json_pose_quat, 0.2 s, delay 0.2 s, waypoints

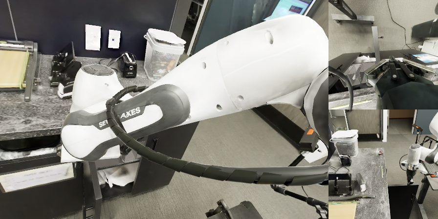R 576 364 9, 2 15 -99, -4 99 15, 1. Camera 187 360 551, 69 -43 -59, -35 -90 25
{"arm": {"position": [0.576, 0.364, 0.009], "rotation": [0.011, -0.021, 0.997, 0.074], "gripper": 0.001}}

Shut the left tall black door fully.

{"arm": {"position": [0.566, 0.354, -0.055], "rotation": [0.028, -0.024, 0.997, 0.069], "gripper": 0.002}}
